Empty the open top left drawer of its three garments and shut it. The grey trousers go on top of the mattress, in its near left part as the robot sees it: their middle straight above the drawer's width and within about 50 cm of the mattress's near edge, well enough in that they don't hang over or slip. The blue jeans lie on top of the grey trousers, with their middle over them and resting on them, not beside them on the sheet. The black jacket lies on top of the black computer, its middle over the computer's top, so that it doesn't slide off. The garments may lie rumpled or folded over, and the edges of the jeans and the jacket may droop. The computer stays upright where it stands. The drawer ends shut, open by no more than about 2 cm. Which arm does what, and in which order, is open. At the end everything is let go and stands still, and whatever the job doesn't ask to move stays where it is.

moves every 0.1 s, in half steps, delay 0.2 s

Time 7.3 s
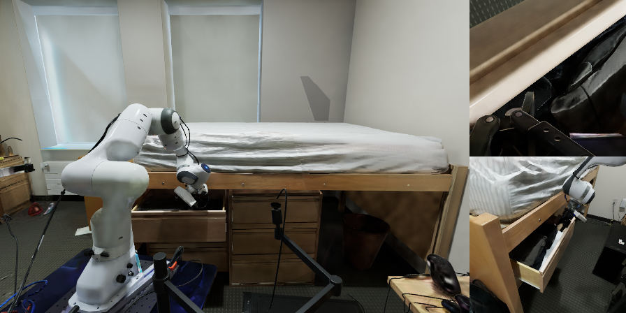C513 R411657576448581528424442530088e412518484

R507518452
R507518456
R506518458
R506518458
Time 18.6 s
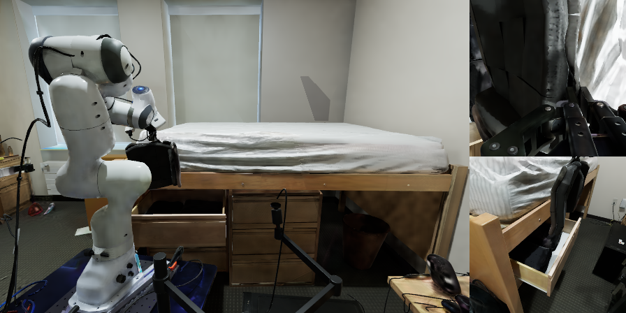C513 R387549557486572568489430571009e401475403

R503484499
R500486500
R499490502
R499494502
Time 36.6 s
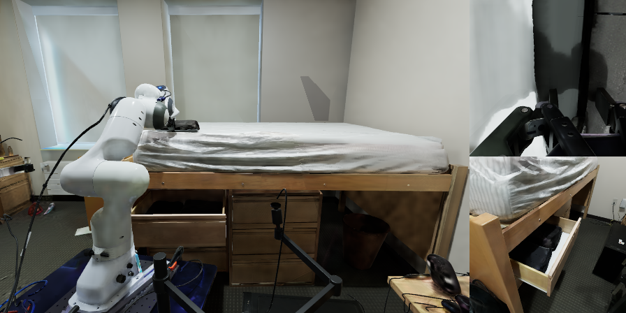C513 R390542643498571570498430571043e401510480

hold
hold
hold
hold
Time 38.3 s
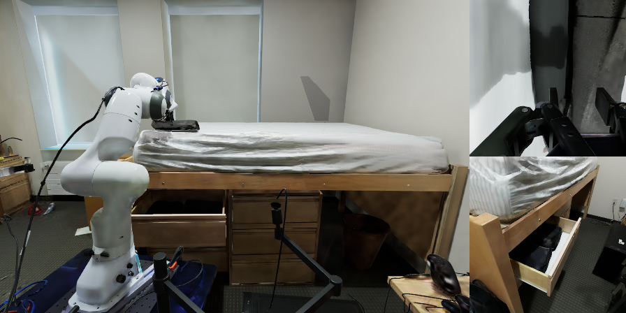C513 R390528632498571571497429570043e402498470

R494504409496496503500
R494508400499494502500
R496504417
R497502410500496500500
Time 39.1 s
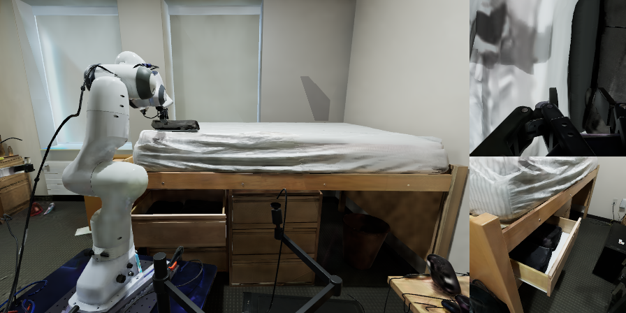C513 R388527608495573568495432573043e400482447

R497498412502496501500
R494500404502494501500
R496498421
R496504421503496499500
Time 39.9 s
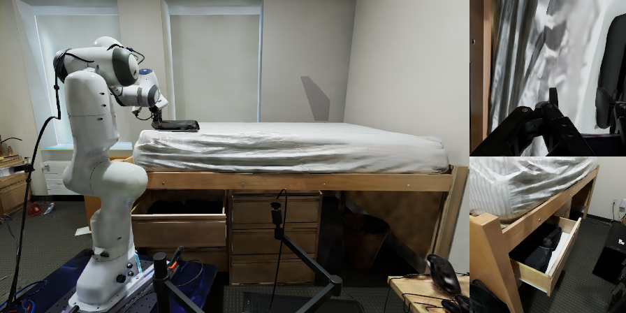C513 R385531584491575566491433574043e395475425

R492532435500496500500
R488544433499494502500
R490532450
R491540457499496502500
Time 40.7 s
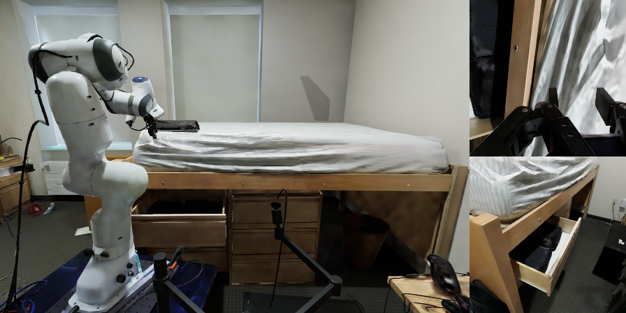C513 R384546565490579561488438578043e392475412

R486556493496498503500
R484568496496498503500
R484554505
R481562510496498503500
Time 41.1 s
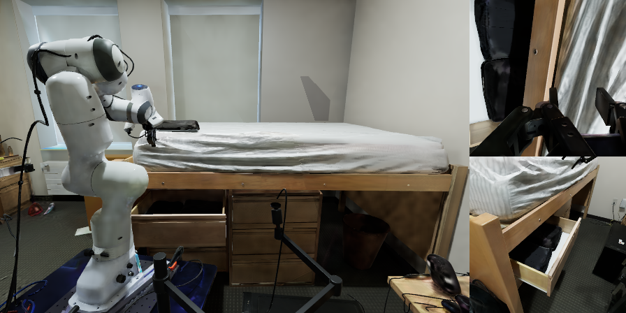C513 R383557561490582557488442581043e392475412

R481568515496498503500
R480578517496498503500
R481562519
R481566519496498503500
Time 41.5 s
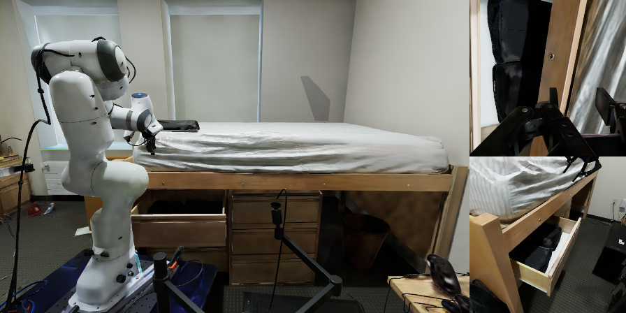C513 R382568558490584554488445583043e393475416

R481570519496498503500
R481580519496498503500
R483562520
R483568523497498501500
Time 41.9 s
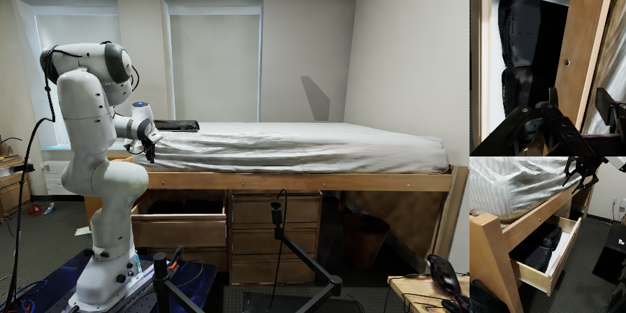C513 R381580557489586550488449585043e393475422

R483572523496498500500
R482582525495498502500
R486566527
R486570531496502503500
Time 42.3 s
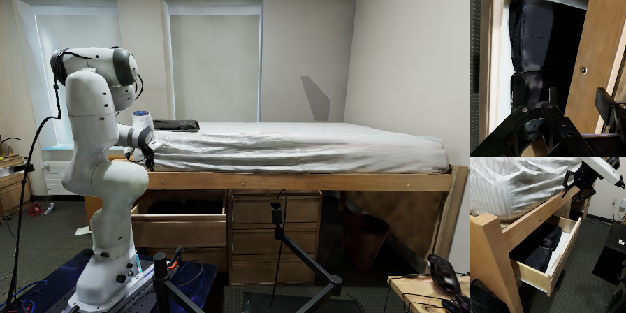C513 R380591556489588547486452587043e395476429

R486574535
R487584538496502503500
R488568539
R487572545498502504500
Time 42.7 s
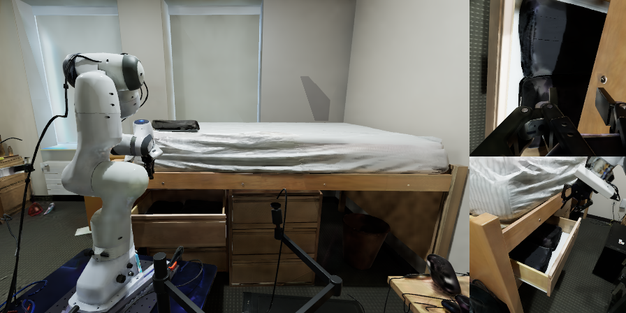C513 R379602556489589544485455588043e396478438

R484576552498502504500
R482586556496502503500
R483570554
R484576557498502504500
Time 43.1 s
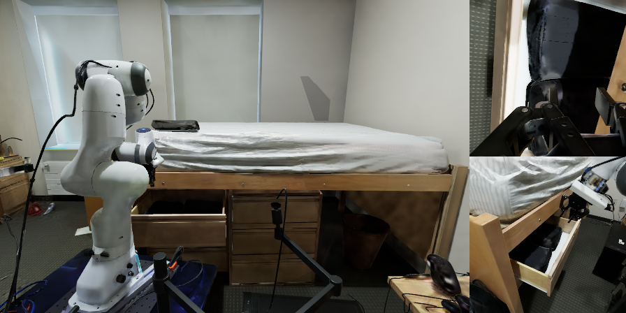C513 R379614557489591540485458590043e398482448

R485580562498502504500
R487590563
R487574559499502502500
R486580561
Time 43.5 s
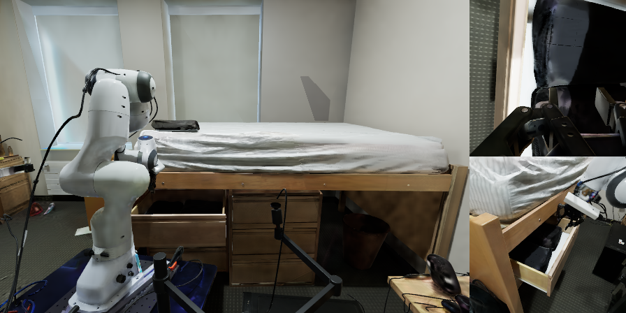C513 R378625559488592537486461591043e398488457

R486584561497502501500
R487592563
R487576559
R489582560498502499500
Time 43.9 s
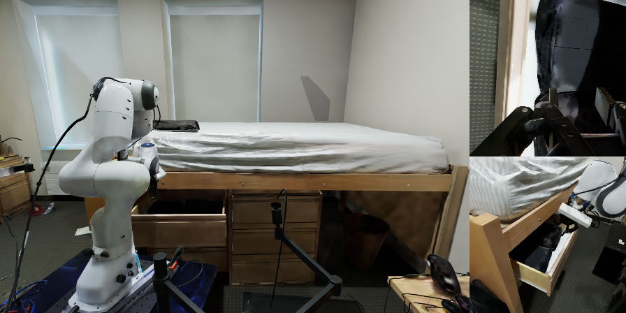C513 R378636563488593534486464592043e397495467

R489588560497502501500
R490596562496502500500
R491580556
R492586554496500500500
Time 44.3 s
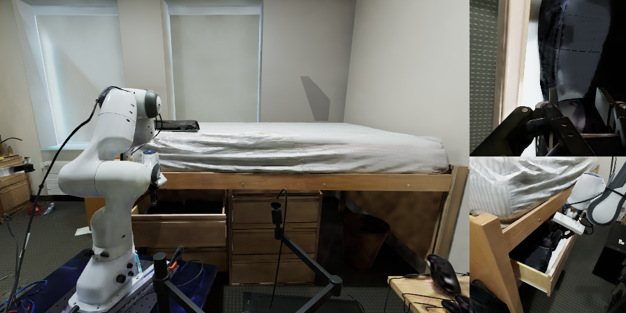C513 R377647566488594532486466593043e396503475

R492590554494500499500
R492600554491500500500
R494584551492500498500
R494590551492498498500
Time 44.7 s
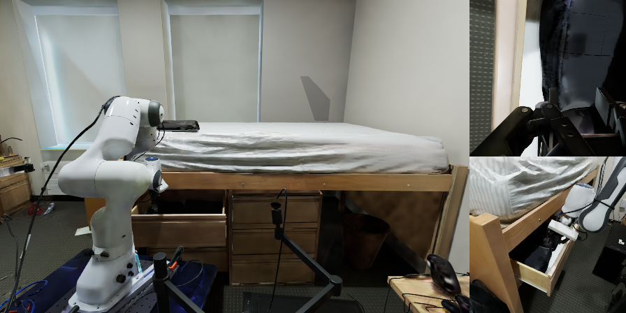C513 R377658569488595529487470594043e396511481

R495594552492498498500
R494598554492498498500
R495606552495498497500
R496608550495498497500
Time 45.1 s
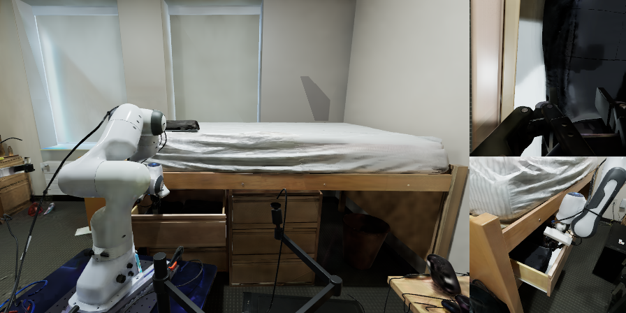C513 R377669573488596524488474596043e396521487

R495594545
R494590528
R494584520
R497572519
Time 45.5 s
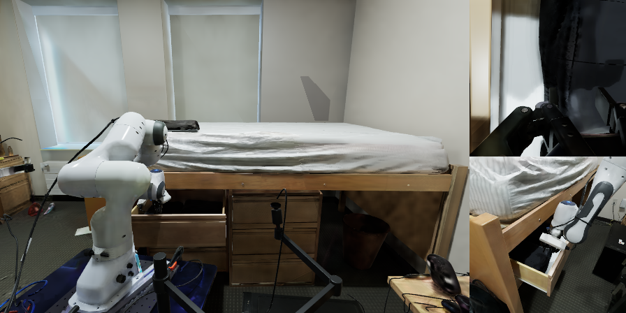C513 R376680576488597522488477597043e396531491

R500500500500500500500
hold
R500496496
R499496497
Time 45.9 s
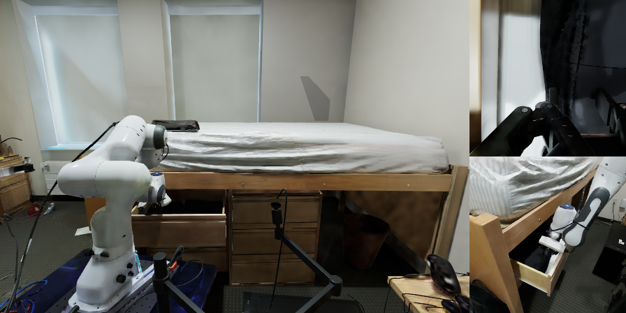C513 R376682577488597522489476596043e396534492

hold
hold
hold
hold
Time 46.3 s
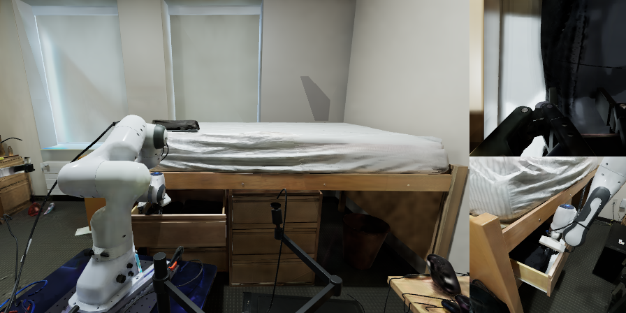C513 R376682577488597522489476596043e396534492

hold
hold
hold
hold
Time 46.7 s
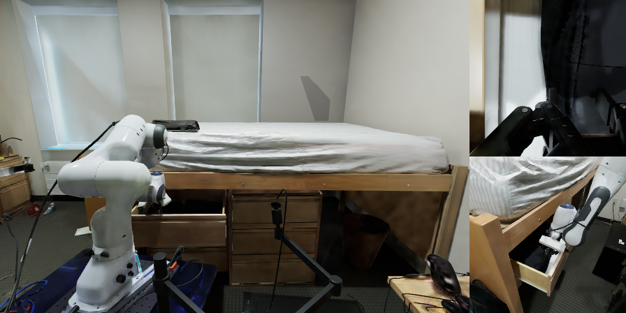C513 R377682576488597522489476597043e396533491

hold
hold
hold
hold
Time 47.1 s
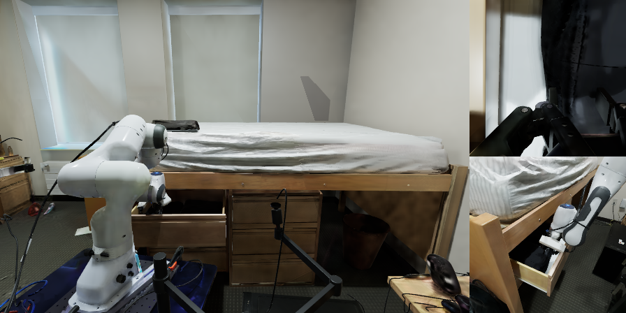C513 R376682576488597522489476596043e396533491

hold
hold
hold
hold
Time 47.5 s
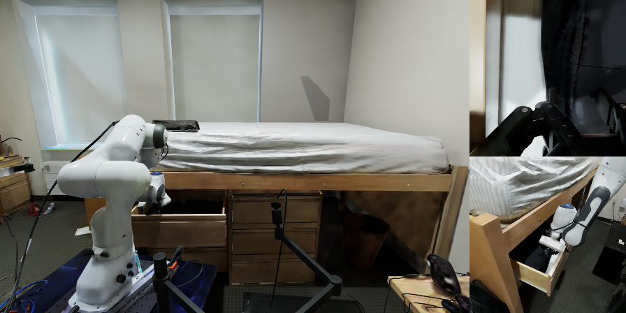C513 R376682576488597522488476596043e395533491

R502510505499498497500
R502518510
R500532509
R501542507
R502546505
R501550503
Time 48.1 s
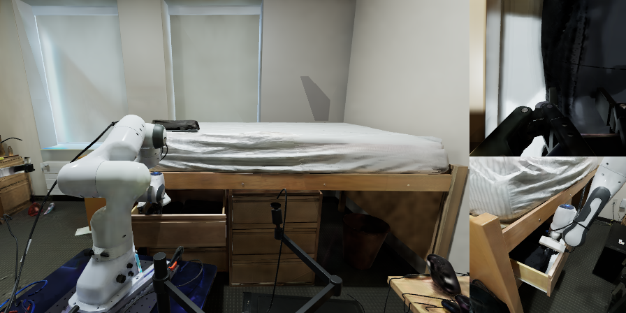C513 R376682577489597522487476596043e395534492

R503554499
R503556495
R502560492
R504564488
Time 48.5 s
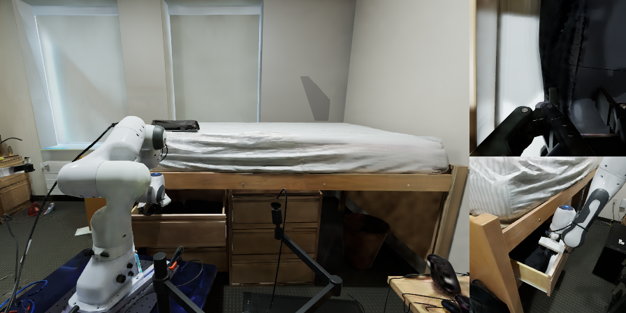C513 R376683578489597523488476596043e394535492

R503568486
R503568486
R503566486
R503566486
R503566486
R503566486
R503566486
R503566486
R503566486
R504566484496498498460
R504566484496498498460
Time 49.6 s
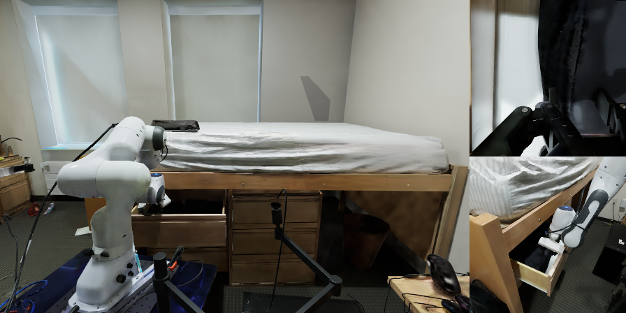C513 R376684578489597523488476596043e394536492

R504566484496498498460
R506568476494498499469
R507570470492500498479
R507572465491500500488
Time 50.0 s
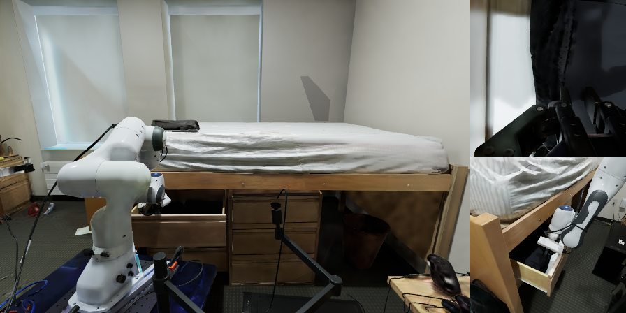C513 R375683580489596525487473595012e394536492

R506570467491500500500
R506568467491500500500
R505568469491500500500
R505568469491500500500
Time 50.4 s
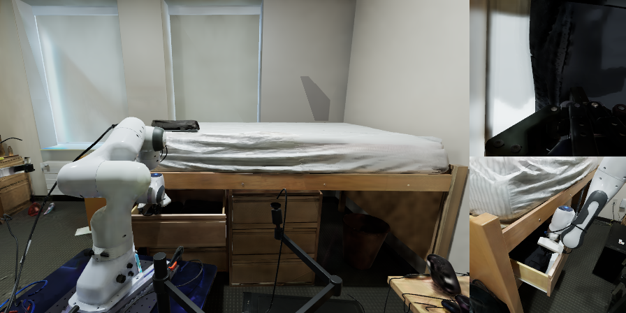C513 R376683580489596525487473596000e394537492

R505568469491500500500
R507568470492500498500
R507568470492500498500
R505568469492500498500
R505568469491500500500
R507568470491500500500
R507568470491500500500
R505568469491500500500
R507568470491500500500
R507568470491500500500
R507568470491500500500
R505568469491500500500
R505568469491500500500
R507568470491500500500
R507568470491500500500
R505568469491500500500
R507568470491500500500
R507568470491500500500
R504532480491500500500
R503496490491500500500
R503484499497500501540
R503476508503500499540
R502482513509498500540
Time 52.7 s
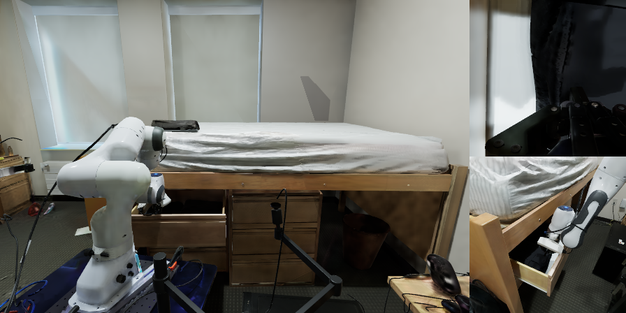C513 R376683580489596524487474596003e394536492

R501490514513498500531
R503508511512500499523
R503526504509500500513
R502540501
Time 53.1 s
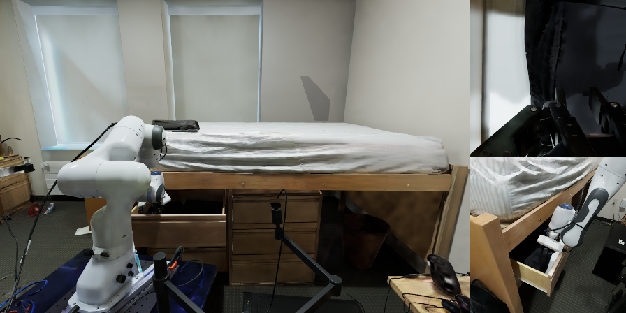C513 R376680581489595528487471595039e394535492

R502548501
R502546501
R503544504
R503546499
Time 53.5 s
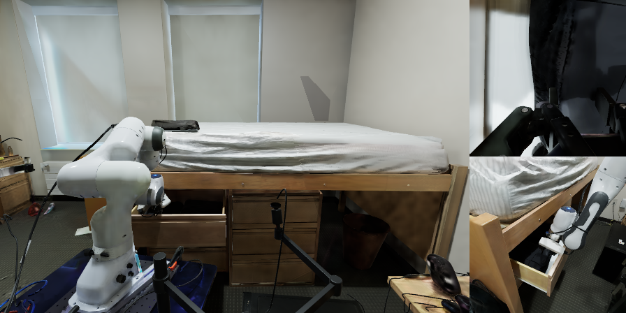C513 R376684580489595529487469594043e393537492

R505548496
R504550493
R505554491
R507558488
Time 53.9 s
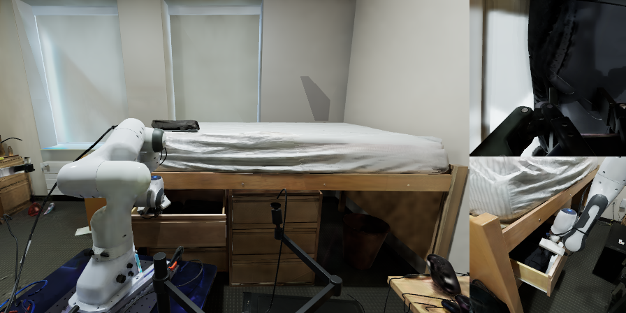C513 R376685580489595530487468594043e393538493

R507560488
R507560486
R507558486
R507558486
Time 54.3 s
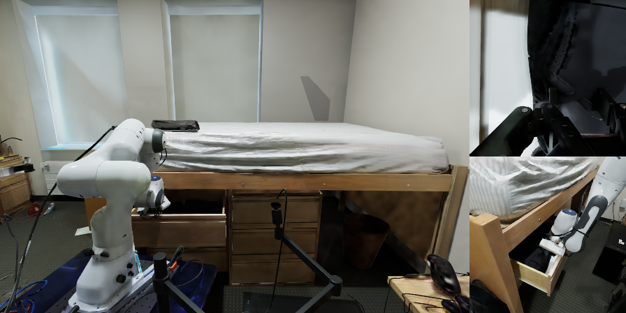C513 R375685580489594531486467593044e393539493

R507558486
R507558486
R507558486
R507558486
R507558486
R507558486496500500460
R507558486496500500460
R507558486496502500460
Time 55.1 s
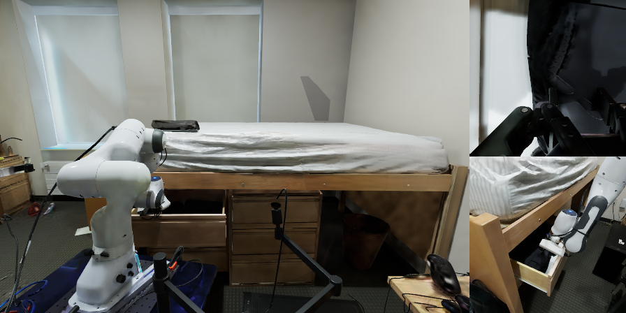C513 R375685580489594532486467593043e393539493

R507558483496504500460
R507558483496504500460
R507558483495504502460
R507558483495504502490
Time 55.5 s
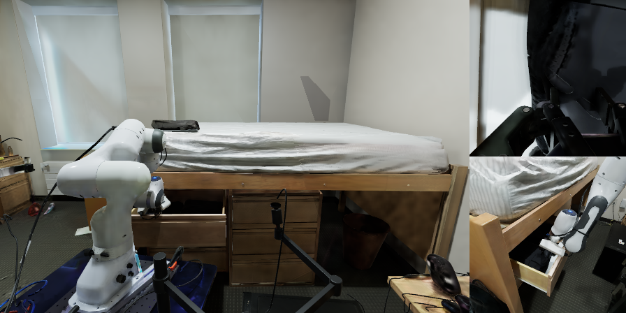C513 R375685581489594532485467593041e393539493

R507558483495504502490
R507558483495504502490
R507558483495504502490
R507558483495504502490
R507558483495504502490
R507558483495504502490
R507558483495504502490
R507558483495504502490
R507558483495506502490
R507558483495506502490
R507558483495506502490
R507558483495506502490
R507558483495506502490
R507558483495506502490
R507558483495506502490
R507558483495506502490
R507558483495506502490
R506550485495506502490
R507542488495504502490
R506536489495504502490
R505528491495504502490
R506528489495506502490
R506530489495506502490
R506530489495504502490
R504530488495504502490
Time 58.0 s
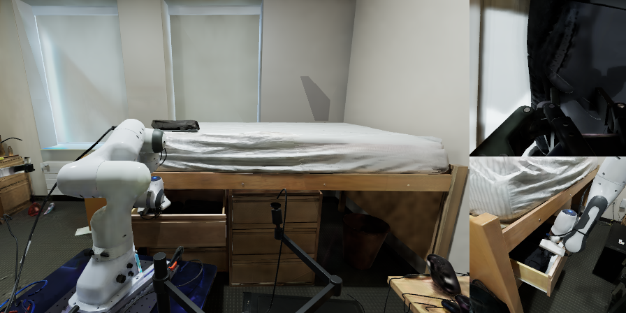C513 R375685581489594532485467593040e393539493

R504530488495504502490
R504530488495504502490
R504530488495504502490
R504530488495504502490
R504530488495504502490
R504530488495504502490
R504526488495504502490
R505522491495504502490
R505518491495504502490
R504512493495504502490
R504510493495504502490
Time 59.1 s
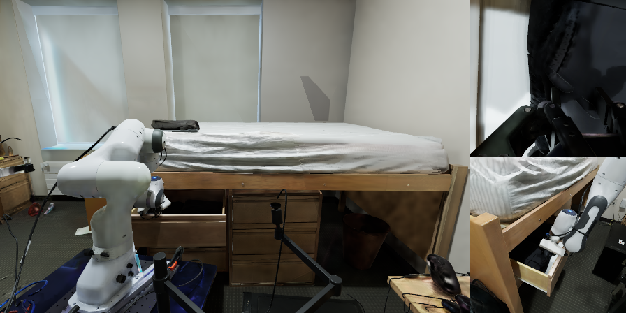C513 R375685581489594532485466593039e393539493

R502506492495504502490
R503502495495504502490
R503498495495504502490
R503500495495504502490
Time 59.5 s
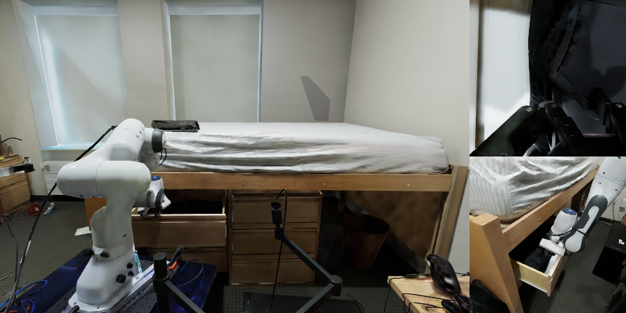C513 R375684581489594532484467593037e393538493

R503500495495506502490
R503502495496506503490
R503504495496506503490
R502504496
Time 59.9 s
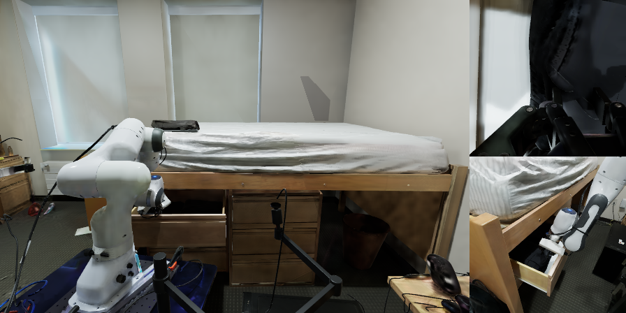C513 R375684581489594531485467593036e393538492

R500504496
R500504496
R500504496
R500504496
R500504496
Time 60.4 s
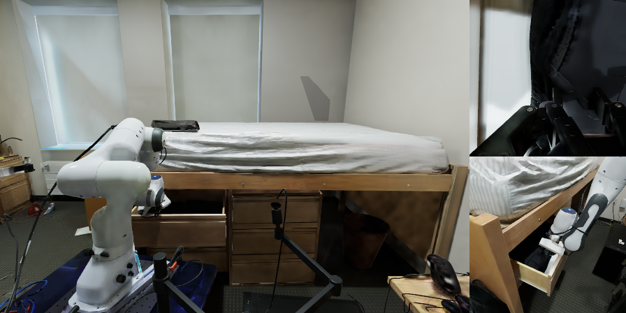C513 R376684581489595531485468594036e393538492

R499504497
R499504497
R499504497
R501504498
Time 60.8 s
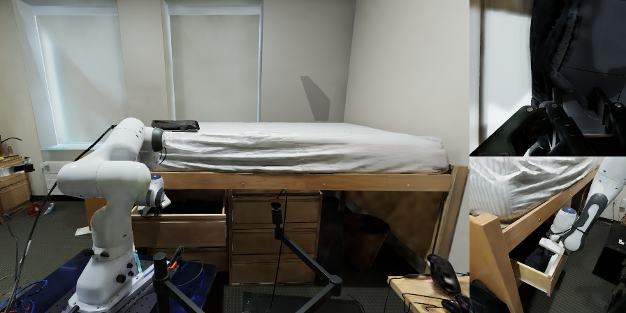C513 R376684581489595530486468594036e393537492

R501504498
R501504498
R501504498
R501504498
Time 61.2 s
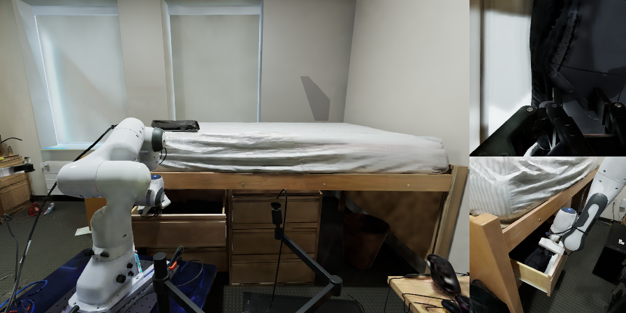C513 R376684581489595530487468594036e393537492

R501504498
R501498498
R501492498
R501486498
R501480498
R501476498
R498470499
R498468499
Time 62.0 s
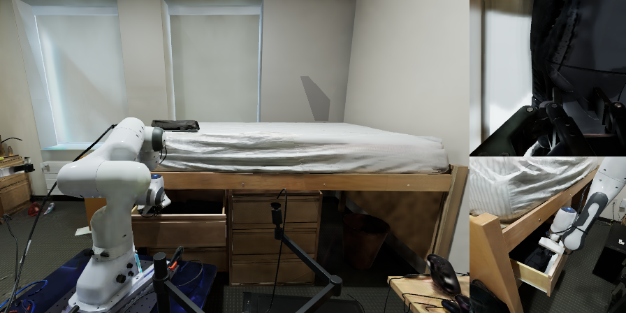C513 R376683580489595529488469594036e393536492

R497464501
R496468503
R497472505
R496478507
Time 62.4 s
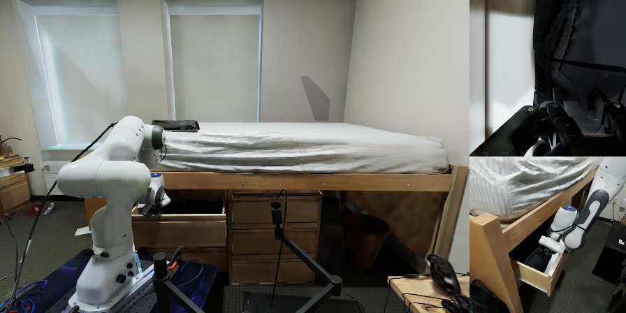C513 R376681579489595529488470595035e394534492

R496480507
R496482507
R496486507
R495490509
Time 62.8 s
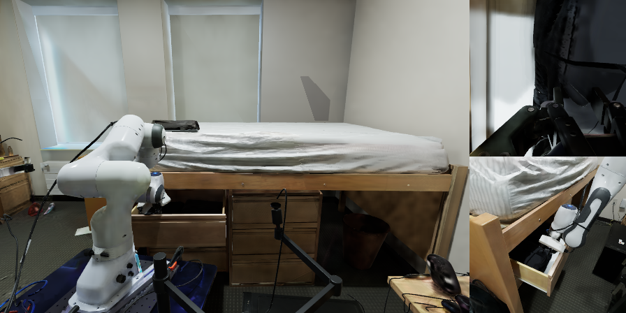C513 R376679579489595529488470595034e394533491

R495494509
R495498509
R496498507
R498498508
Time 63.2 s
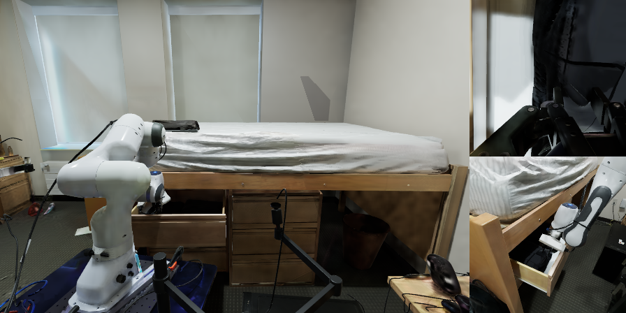C513 R376678579489595529488470595034e394532491

R498500508
R498500508
R498500508
R499500506
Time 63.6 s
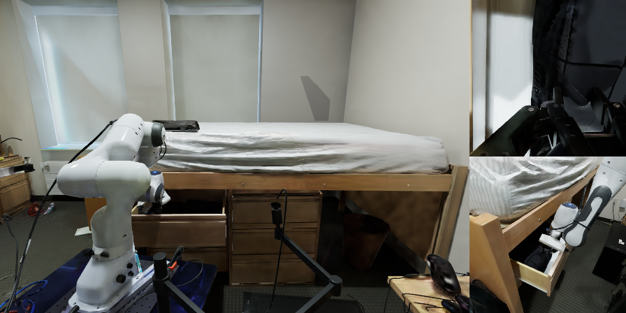C513 R376678579489595529487470594034e394532491

R499502506
R499502506
R502500505503484495490
R502500505506470489490
R502500505507458486490
R503500504507452483468
R504502500507450483470
